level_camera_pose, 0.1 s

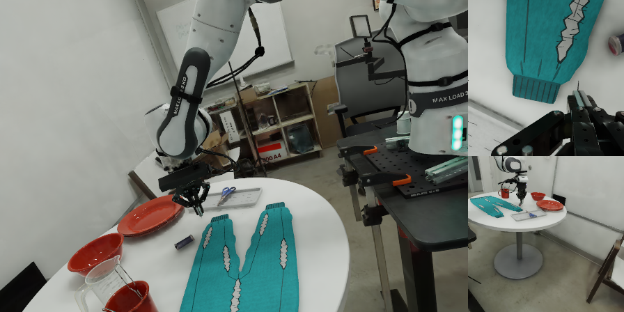R -234 382 758, 2 100 2, -99 2 -16, 1. Camera 439, -10 30 95, 95 30 0
R441595439502600502401502484001

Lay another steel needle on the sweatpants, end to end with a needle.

R446593430500600500400500507000
